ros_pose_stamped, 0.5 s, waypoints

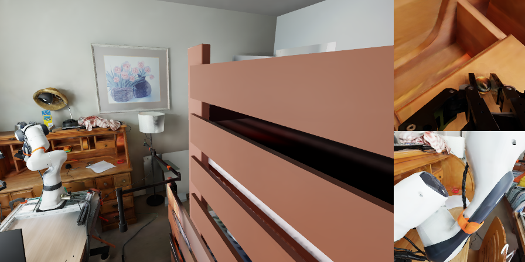R 676 481 194, 63 52 -58, -9 79 61, 24. Camera -1668 -699 1016, 92 -27 -28, -28 -96 0
pose: {position: {x: 0.6759, y: 0.4810, z: 0.1942}, orientation: {x: 0.069, y: 0.885, z: 0.320, w: 0.331}}
gripper: {position: 0.0236}

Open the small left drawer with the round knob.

pose: {position: {x: 0.6091, y: 0.4715, z: 0.1933}, orientation: {x: 0.070, y: 0.886, z: 0.318, w: 0.330}}
gripper: {position: 0.0000}
